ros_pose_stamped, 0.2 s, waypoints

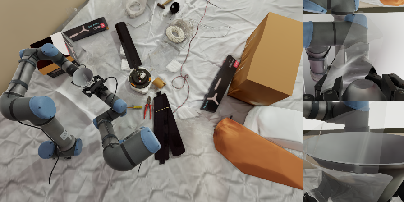R 419 -31 386, 61 78 -11, 79 -62 0, 81. L 408 -44 359, -62 -78 0, 78 -62 0, 51. Camera -15 -449 1318, 30 0 -95, -1 -100 0
right_pose: {position: {x: 0.4189, y: -0.0311, z: 0.3855}, orientation: {x: -0.669, y: -0.326, z: -0.601, w: 0.291}}
right_gripper: {position: 0.0807}
left_pose: {position: {x: 0.4079, y: -0.0438, z: 0.3590}, orientation: {x: 0.637, y: 0.308, z: -0.636, w: 0.308}}
left_gripper: {position: 0.0511}

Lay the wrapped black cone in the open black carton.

right_pose: {position: {x: 0.4190, y: -0.0311, z: 0.3854}, orientation: {x: -0.669, y: -0.326, z: -0.601, w: 0.291}}
right_gripper: {position: 0.0876}
left_gripper: {position: 0.0319}
